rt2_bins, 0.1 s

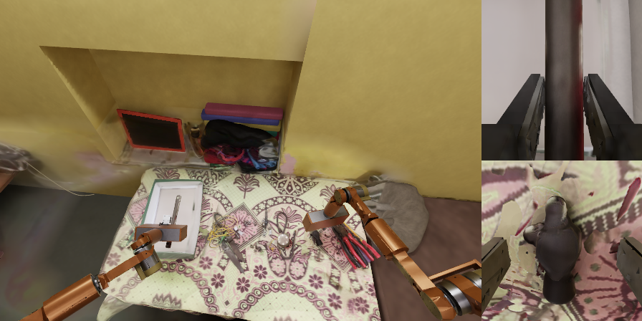R 634 -325 50, 0 0 -100, 23 -97 0, 53. L 607 275 119, 51 -1 -86, -2 -100 0, 17. Base. Camera 255 1 995, 62 0 -78, 1 -100 0

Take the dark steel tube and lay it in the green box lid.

0 128 128 128 128 128 128 95 132 138 119 129 128 130 255 128 128 128
